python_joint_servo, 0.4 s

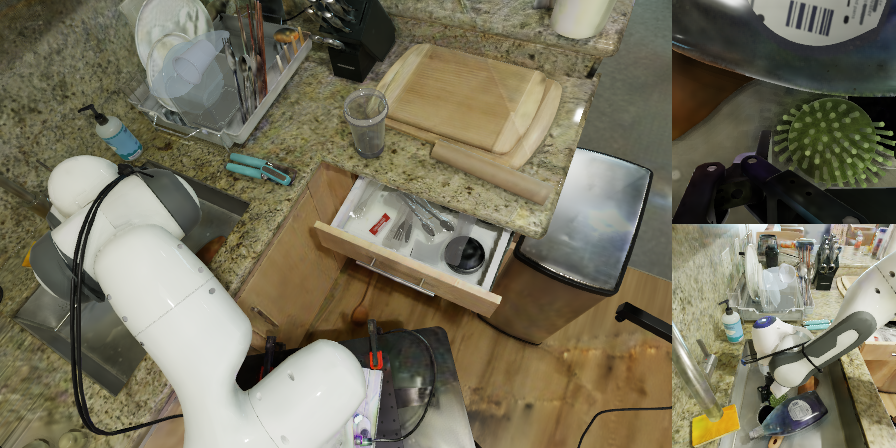R joints 32 57 9 -82 -4 131 35, 507 439 34, -17 -2 -99, -8 100 -1, 89. Camera -30 -154 983, 49 7 -87, -12 -98 -15
arm.servo_j([0.560, 0.993, 0.157, -1.436, -0.063, 2.283, 0.603])
arm.gripper.move(0.089)

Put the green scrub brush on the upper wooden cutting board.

arm.servo_j([0.571, 1.035, 0.146, -1.418, -0.073, 2.335, 0.603])
